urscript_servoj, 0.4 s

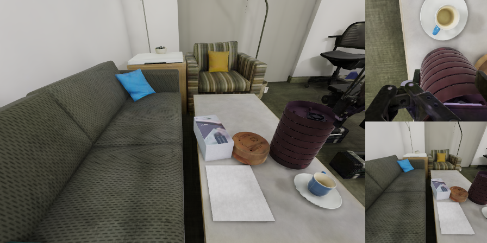R joints -20 41 7 -123 -11 167 11, 543 -104 263, 4 2 -100, 27 96 3, 74. Camera 264 472 547, 82 -13 -55, -17 -98 -3
servoj([-0.3408, 0.7106, 0.1163, -2.1408, -0.1968, 2.9109, 0.1837])
rq_move(39)

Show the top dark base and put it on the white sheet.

servoj([-0.4572, 0.7280, 0.2029, -1.9333, -0.1569, 2.6749, 0.0216])
